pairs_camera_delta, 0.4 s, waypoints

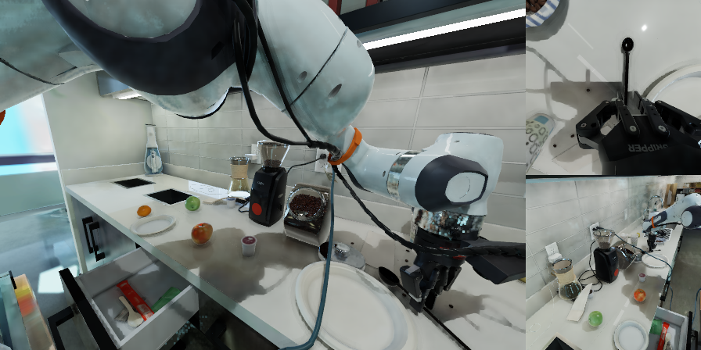R 339 272 354, -5 98 19, -97 0 -25, 30. Camera 355, 4 -98 -21

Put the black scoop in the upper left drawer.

position x=+6 y=+10 z=-2 rotation rx=-2.4 ry=+0.2 rz=-1.5
